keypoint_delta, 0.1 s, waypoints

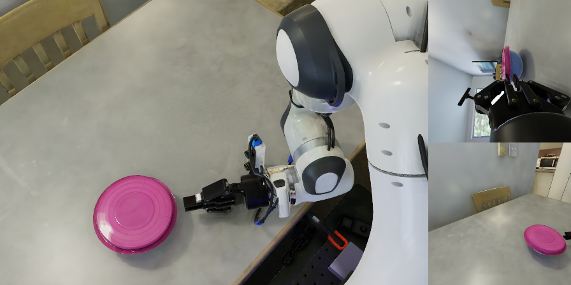R -54 886 356, -98 6 -17, 5 100 1, 17. Camera 950, 0 87 49, 100 0 0

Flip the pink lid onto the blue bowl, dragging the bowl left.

R537451506501498499499489498
